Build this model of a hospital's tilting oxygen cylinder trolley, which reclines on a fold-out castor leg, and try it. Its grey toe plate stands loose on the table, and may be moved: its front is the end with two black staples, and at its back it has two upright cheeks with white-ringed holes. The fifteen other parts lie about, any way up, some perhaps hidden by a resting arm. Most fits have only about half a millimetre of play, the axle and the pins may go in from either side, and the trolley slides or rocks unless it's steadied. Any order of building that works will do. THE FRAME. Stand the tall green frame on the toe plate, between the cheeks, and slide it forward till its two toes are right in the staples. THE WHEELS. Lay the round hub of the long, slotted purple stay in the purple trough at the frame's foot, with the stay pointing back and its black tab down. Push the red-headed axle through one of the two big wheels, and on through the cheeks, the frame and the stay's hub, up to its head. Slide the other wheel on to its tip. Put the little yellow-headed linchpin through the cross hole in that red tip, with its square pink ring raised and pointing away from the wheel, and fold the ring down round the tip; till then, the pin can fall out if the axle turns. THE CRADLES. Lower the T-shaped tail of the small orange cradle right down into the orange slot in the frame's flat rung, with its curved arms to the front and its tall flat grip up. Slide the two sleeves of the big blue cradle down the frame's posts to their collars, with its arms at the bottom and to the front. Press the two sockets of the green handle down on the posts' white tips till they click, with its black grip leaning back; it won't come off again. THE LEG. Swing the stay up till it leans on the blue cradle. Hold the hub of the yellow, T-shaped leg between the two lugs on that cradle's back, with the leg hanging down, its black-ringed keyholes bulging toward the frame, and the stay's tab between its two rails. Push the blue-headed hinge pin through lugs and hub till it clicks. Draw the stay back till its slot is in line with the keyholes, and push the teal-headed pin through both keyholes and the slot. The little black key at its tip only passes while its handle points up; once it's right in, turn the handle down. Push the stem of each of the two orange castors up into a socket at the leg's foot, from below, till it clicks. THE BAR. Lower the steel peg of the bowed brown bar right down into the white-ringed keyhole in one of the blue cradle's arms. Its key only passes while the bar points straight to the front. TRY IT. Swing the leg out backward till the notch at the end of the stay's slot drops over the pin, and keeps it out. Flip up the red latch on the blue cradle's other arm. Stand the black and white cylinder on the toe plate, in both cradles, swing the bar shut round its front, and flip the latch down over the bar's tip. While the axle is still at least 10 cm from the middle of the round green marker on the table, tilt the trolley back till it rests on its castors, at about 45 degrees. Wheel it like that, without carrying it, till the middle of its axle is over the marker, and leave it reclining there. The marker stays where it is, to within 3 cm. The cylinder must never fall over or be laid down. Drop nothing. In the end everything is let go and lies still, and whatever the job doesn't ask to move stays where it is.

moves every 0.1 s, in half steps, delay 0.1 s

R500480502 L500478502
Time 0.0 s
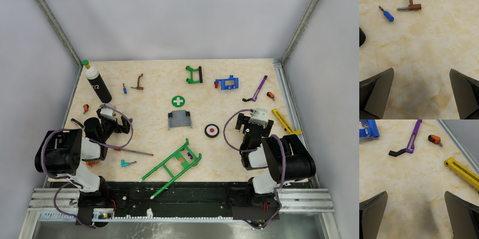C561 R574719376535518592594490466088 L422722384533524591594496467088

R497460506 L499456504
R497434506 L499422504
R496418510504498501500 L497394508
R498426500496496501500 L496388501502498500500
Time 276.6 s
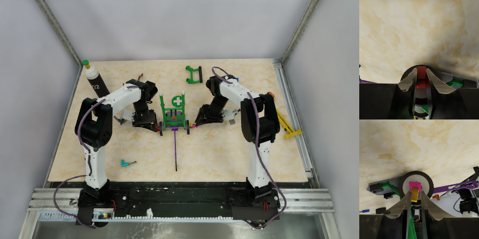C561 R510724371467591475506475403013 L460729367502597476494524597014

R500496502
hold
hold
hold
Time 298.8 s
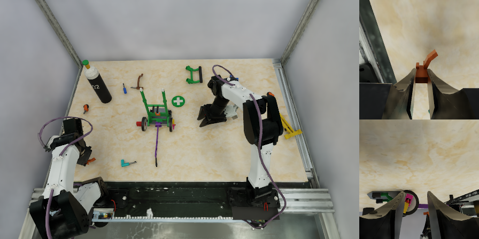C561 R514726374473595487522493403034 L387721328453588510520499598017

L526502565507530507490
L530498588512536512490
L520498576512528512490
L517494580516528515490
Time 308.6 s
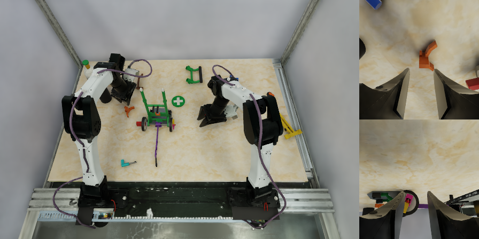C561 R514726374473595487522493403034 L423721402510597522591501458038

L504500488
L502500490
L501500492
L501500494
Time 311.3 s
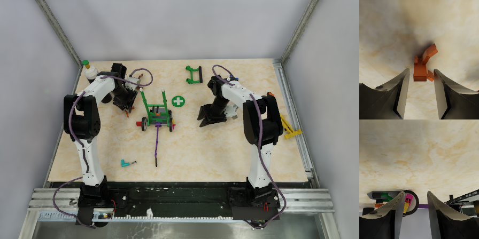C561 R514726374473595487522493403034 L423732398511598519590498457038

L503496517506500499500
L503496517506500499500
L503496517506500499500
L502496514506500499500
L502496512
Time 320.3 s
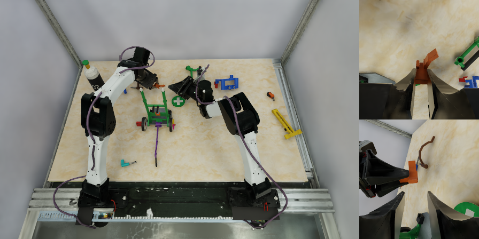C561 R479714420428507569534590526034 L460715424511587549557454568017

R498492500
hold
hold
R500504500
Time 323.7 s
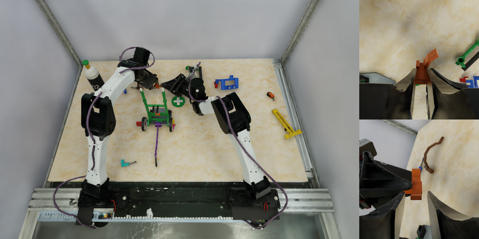C561 R469716424424504564531590531034 L460716424511587548557455568017

hold
hold
hold
R500498500500500500472
R500498500500498500472
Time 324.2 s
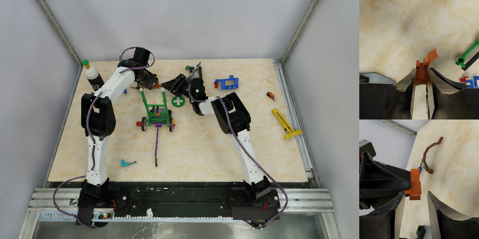C561 R469716425424504565531590531029 L460716424511587548557455568017

R500498500500498500481
R502500502500500498492
R502500502500500498492
R502500502500500498492
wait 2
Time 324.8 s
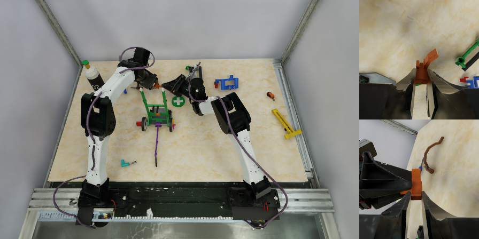C561 R469715424424504564530590531015 L460716424511587548557455568017

hold
hold
L500500500500500500523
L500500500500500500523
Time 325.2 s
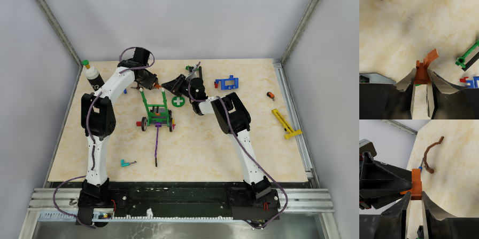C561 R469715425423504564531590531015 L459716424511587548557455569018

L500500500500500500521
R502494500
R502492500
R502492500
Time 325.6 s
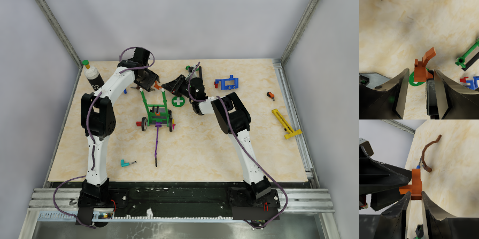C561 R469717424423506564532590530015 L459716424511587548557455569039

R502492500
R502492500 L490482496
R502492500 L481464493
R502492500 L474448487
R502494500 L470428487
L472432495
L479444503507498497500
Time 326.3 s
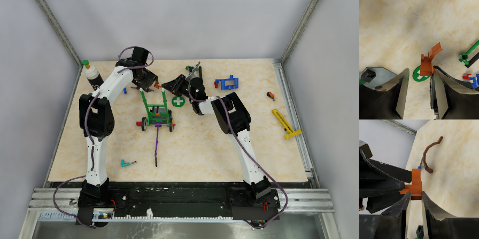C561 R469716425423504564531590531015 L458713421511588546558457569039

L488460508507498497500
L495474507
L495476507
L494476509
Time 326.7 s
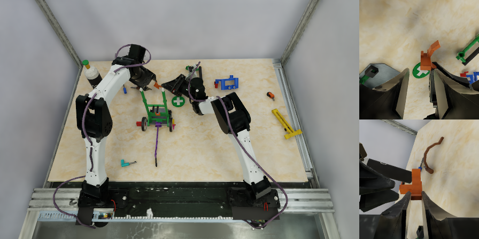C561 R469715425423504564531590531015 L456710420511588546558457569039

L494476509
L494478509
L497482508
L499490504
hold
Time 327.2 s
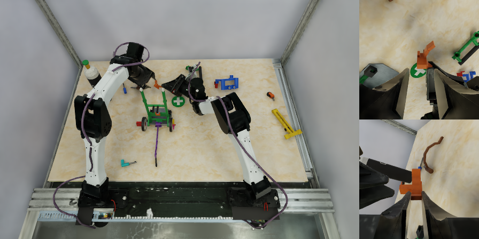C561 R469716425423504564531590531015 L455707422511587548557455568039

hold
L502504498
L502504498
L502504498
L502504498
L500504498
L500504498
L500504498
L500504498
R500498488493490503490 L493490491503504505500
R502498476489482506490 L487476482509506508500
R501494458480472511490 L477460468512512510500
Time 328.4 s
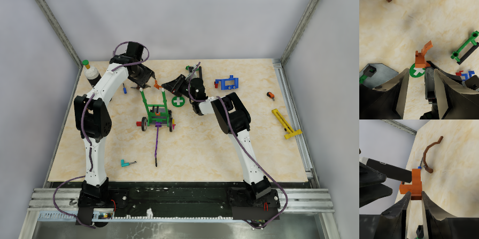C561 R469716424423505564531590531015 L455706421511587549558454568039

R499490443476462512490 L472446461518514513500
R497482435473456514490 L470446471522514514500
R491472430473454516490 L469456479522512516500
R490466423473452518490 L461474489522516516500
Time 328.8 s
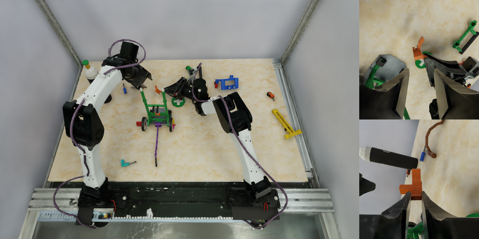C561 R469718418415507552522595524015 L453697414512584553564452560039

R491462419471450517490 L452488498522518514500
R493460418471450517490 L435492499528524515500
R495456418473450518490 L427482502534528516500
R495458410473452518490 L432474497542536517500
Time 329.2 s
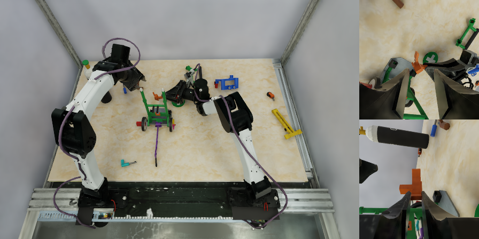C561 R468717409406506533511599513015 L445694410511579560571452551039

R494458402475452516490 L442464496546540518500
R496460404481458515490 L462472486547542520500
R498458415486466512490 L475480480547542522500
R496454428494474511490 L499494467544544526500
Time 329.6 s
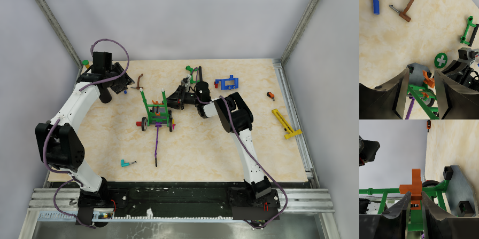C561 R469717398401504516504600499015 L434690405516569571582451530039

R492454438498478510490 L513500462544544528500
R489456456503484509490 L524504455544542528500
R489464468505488505490 L531508450544540530500
R489470478506490503490 L539508446544540530500
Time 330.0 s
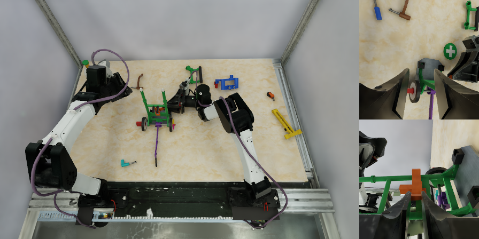C561 R469714391400501509501600495015 L434691394522558579591460504039

R491472482504492503490 L542508444544538530500
R491472482504492503490 L538510443544536530500
R491474482504492503490 L536514443543534532500
R491476482504492503490 L533518447541532533500
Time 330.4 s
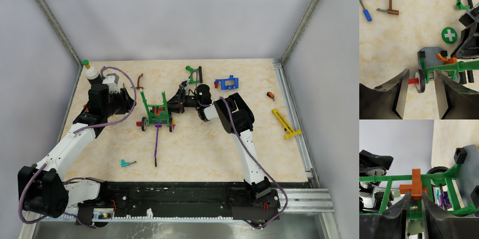C561 R469713391400501509500600496015 L439692382531548582594472482039

R492484485502492502490 L533520449541530535500
R494496489 L532528457536528538500
R500504500 L533538461532524542500
R505506509 L533546473527520547500
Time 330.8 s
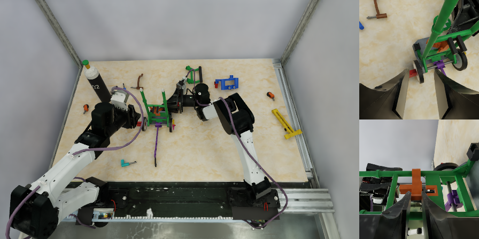C561 R468710388400499504499600498015 L445695371539539583592491461039

R504506511 L530552481522516548500
R504506511 L515540494518508537500
R505506509 L508540501514502535500
R505506509 L508540503513500533500
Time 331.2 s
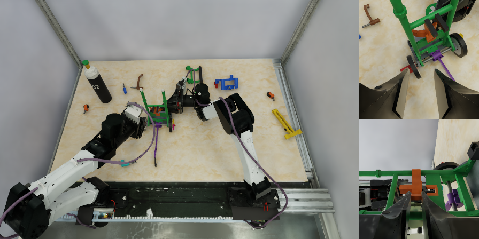C561 R468710387400499503499600497015 L451701366541539582586515451039

R503506509 L510544500509500532500
R501506506 L511544498508502528500
R501506504 L504536501508500524500
R499506504 L504532503507498519500
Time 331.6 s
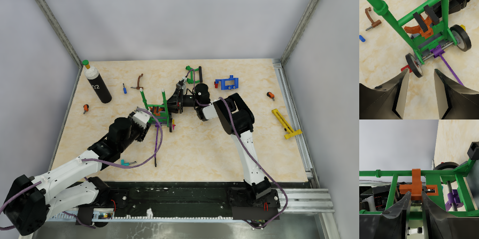C561 R468710387400499503499600497015 L453704364539541583582527449039

R500506502 L506532499505500519500
R500506502 L506532499505500519500
R500506502 L505534497505500519500
R500506502 L502532498504498515500
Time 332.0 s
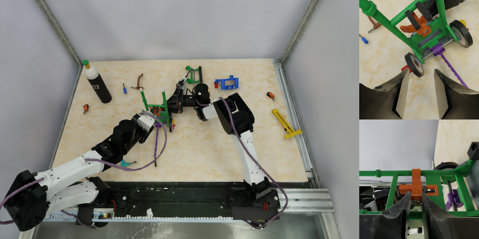C561 R468710387400499503499600497015 L455706363537542583578535448039

R500506502 L500528502502498511500
R500506502 L497524504501496506500
R500506502 L497522504
R500506502 L499522504
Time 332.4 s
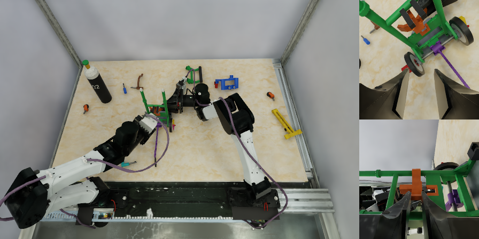C561 R468710388400499503499600497015 L455707363536542583577538448039

R500504502 L500522502
L500520500
L500510500
hold
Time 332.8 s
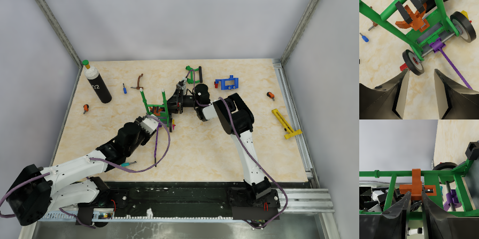C561 R468710388400499504499600497015 L454710363534544583576539449039

L502496502
hold
hold
hold
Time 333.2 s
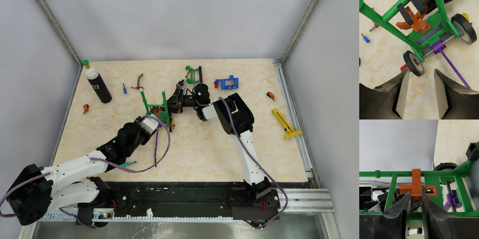C561 R468710388400499504499600497015 L455709364534542584577539449039

hold
R506500503502502498490
R511502506503504496490
R515502507505506495490
R513502504503504496490
R508498499
R505496495
